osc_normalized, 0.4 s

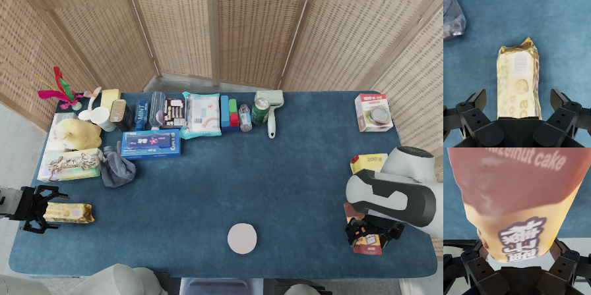R 203 -426 71, -58 -2 -81, 6 -100 -2, 80. L 215 550 38, 2 -47 -88, -100 -3 0, 85. Camera 152 -11 852, 39 5 -92, 9 -100 -2

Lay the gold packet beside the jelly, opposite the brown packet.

[-0.068, 0.673, 0.000, -0.002, 0.000, 0.012, 0.06, 0.001, -0.001, 0.004, 0.002, -0.007, -0.005, -0.31]
